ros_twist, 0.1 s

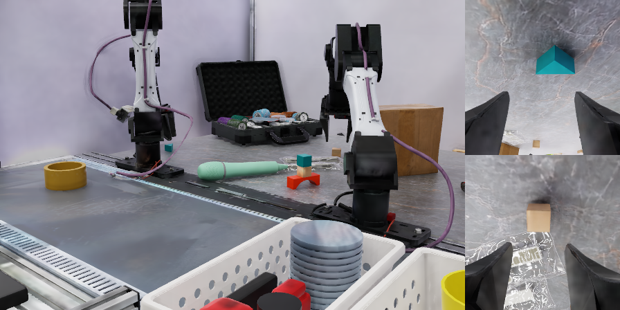R 446 21 64, 36 19 -91, 47 -88 0, 49. L 186 438 53, 6 -14 -99, 80 60 -4, 62. Camera -809 -694 339, 73 64 -23, 66 -75 0

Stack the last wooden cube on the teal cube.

right_twist: {linear: {x: 0.000, y: 0.000, z: 0.000}, angular: {x: 0.00, y: 0.00, z: 0.00}}
right_gripper: {position: 0.049}
left_twist: {linear: {x: -0.001, y: 0.000, z: 0.006}, angular: {x: 0.00, y: 0.00, z: 0.00}}
left_gripper: {position: 0.062}
